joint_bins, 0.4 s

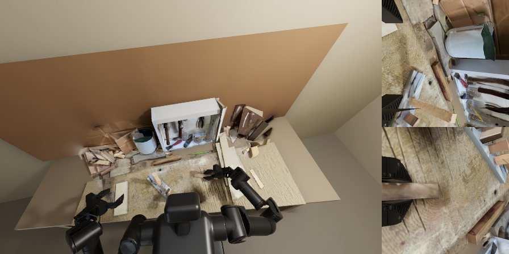R joints 4 -56 12 -115 -19 24 57, 392 -175 23, 16 71 -68, 98 -21 1, 30. L joints 38 25 81 -147 27 66 -74, 263 442 233, 74 -33 -59, -39 -92 3, 108. Camera -57 -53 1244, 63 -3 -77, -8 -100 -3

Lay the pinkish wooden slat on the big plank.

127 128 128 128 128 128 128 0 128 128 128 128 128 128 128 255
